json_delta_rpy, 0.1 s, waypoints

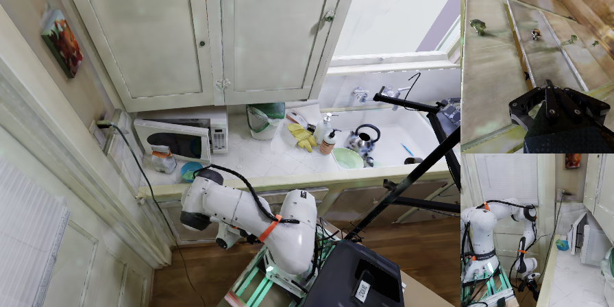R 258 -217 -260, 2 -89 -45, -3 45 -89, 0. Camera -25 336 1051, 41 -47 -78, -75 -66 0

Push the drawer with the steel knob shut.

{"arm": {"position": {"x": 9.9, "y": -6.7, "z": -0.7}, "rotation": {"roll": 1.2, "pitch": 0.9, "yaw": 0.1}}}
